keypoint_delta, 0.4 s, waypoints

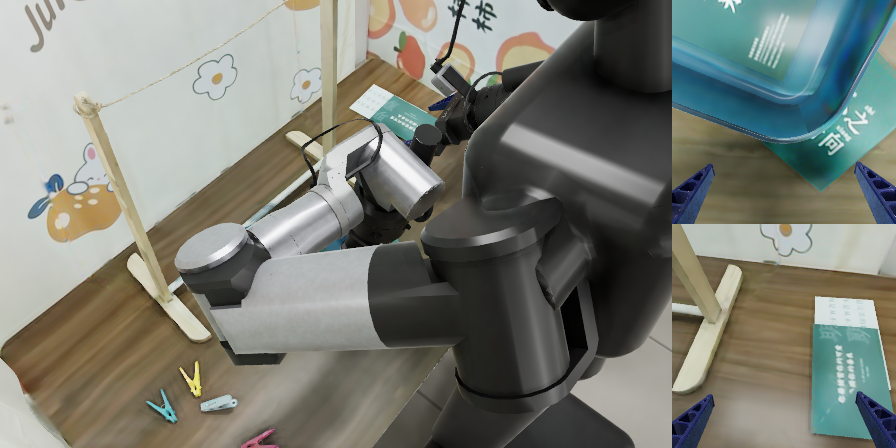R 161 823 763, -68 60 43, 53 -2 85, 103. L 47 848 469, -12 99 9, 60 0 80, 103. Camera 929, 0 84 54, 100 0 0

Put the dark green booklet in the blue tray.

L526531478555497469468497593
